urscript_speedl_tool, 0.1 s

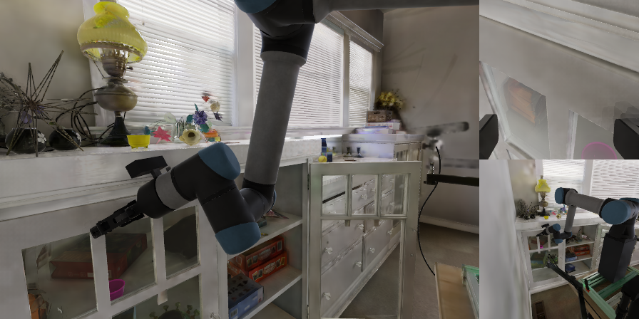R -276 184 480, -86 48 19, 22 0 98, 85. Camera 421, 0 11 99, 100 2 0

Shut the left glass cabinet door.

speedl(in_tool([0.003, 0.008, 0.006, 0.00, 0.00, 0.00]), a=5)
rq_move(0)
